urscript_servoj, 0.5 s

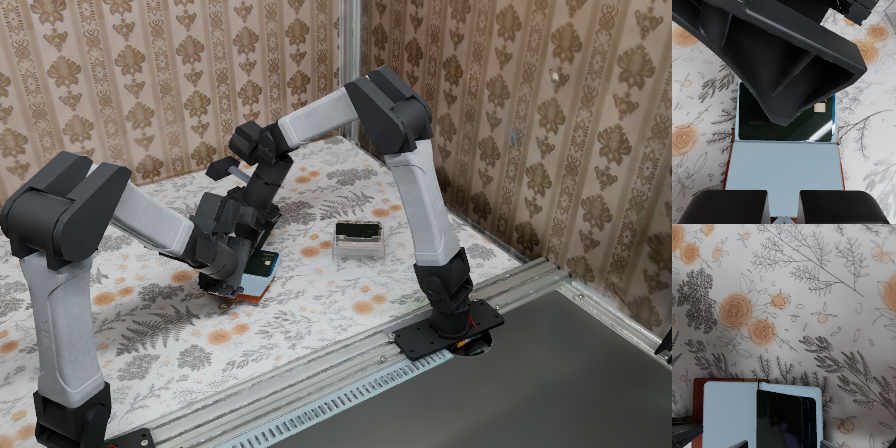R joints 26 112 79 -37 -24 -12, 332 -79 42, 10 50 -86, 69 -66 -30, 57. L joints -54 100 49 3 -8 -8, 251 -4 14, 51 -46 -73, -67 -74 0, 0. Camera -630 252 762, 74 -39 -55, -47 -88 0
servoj([0.4506, 1.9632, 1.3871, -0.6469, -0.4139, -0.2121]) # right
rq_move(60) # right
servoj([-0.9341, 1.7447, 0.8607, 0.0566, -0.1406, -0.1476]) # left
rq_move(255) # left

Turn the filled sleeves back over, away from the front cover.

servoj([0.4707, 1.9377, 1.4221, -0.7040, -0.4338, -0.2020]) # right
rq_move(64) # right
servoj([-0.9328, 1.7496, 0.8666, 0.0346, -0.1353, -0.1467]) # left
